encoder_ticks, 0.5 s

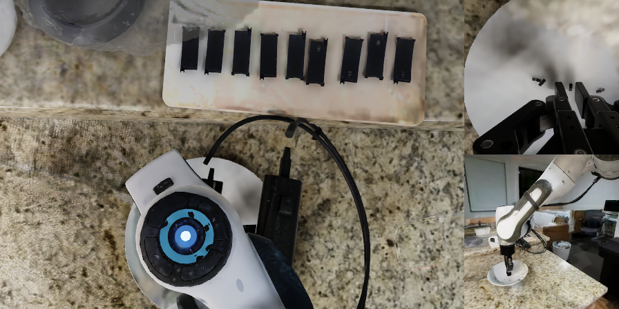R joints 4 25 22 -116 -13 140 -47, 540 261 26, 0 1 -100, -99 14 0, 17. Camera 554 222 803, 12 1 -99, 3 -100 -1
2095,2333,2301,728,1895,3636,1518,17

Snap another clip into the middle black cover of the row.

2101,2343,2294,726,1890,3643,1517,16
